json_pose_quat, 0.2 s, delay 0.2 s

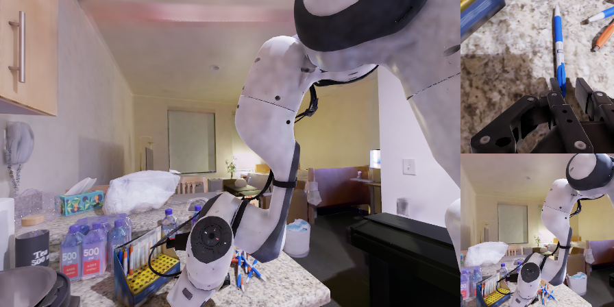R 528 26 25, 55 -36 -75, -54 -84 0, 24. Camera 113 326 417, 70 -71 1, -71 -70 -2
{"arm": {"position": [0.528, 0.026, 0.025], "rotation": [0.101, 0.898, -0.265, 0.337], "gripper": 0.024}}

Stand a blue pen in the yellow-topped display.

{"arm": {"position": [0.536, 0.025, 0.014], "rotation": [0.103, 0.896, -0.263, 0.342], "gripper": 0.023}}
